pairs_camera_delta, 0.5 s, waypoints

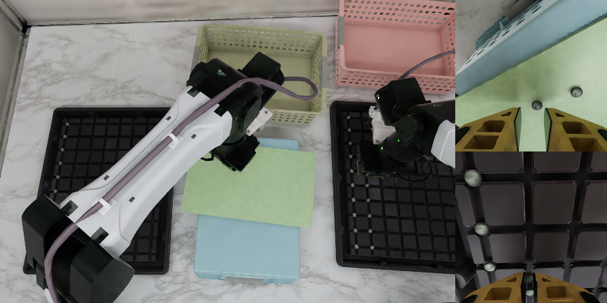R 302 41 675, 2 34 94, 100 4 -4, 7. L 1 8 614, 0 32 95, 79 58 -20, 18. Camera 694, -1 -32 -95

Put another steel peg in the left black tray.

R: position x=-2 y=-5 z=-2 rotation rx=+0.4 ry=-0.5 rz=+0.2 grip=-5 | L: position x=+0 y=+0 z=+1 rotation rx=+0.0 ry=+0.1 rz=+0.2 grip=+1
